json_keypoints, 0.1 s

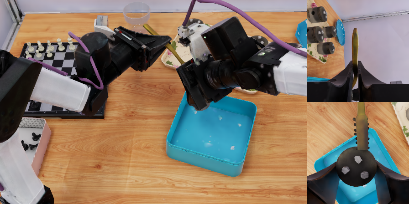R 283 -34 137, 53 46 -71, 66 -75 0, 56. L 391 52 198, 80 -59 -1, -8 -13 99, 7. Camera -245 9 765, 62 8 -78, 6 -100 -5
{"right": {"points": [219.6, -89.2, 222.4, 258.3, -5.5, 136.8, 308.1, -62.7, 136.9]}, "left": {"points": [294.5, 122.9, 199.1, 390.0, 49.9, 210.9, 392.1, 53.4, 184.4]}}

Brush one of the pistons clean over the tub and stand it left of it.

{"right": {"points": [219.6, -89.2, 222.4, 263.4, -11.3, 136.8, 303.0, -56.9, 136.9]}, "left": {"points": [292.4, 120.0, 200.4, 387.5, 46.7, 209.5, 389.3, 49.3, 189.8]}}
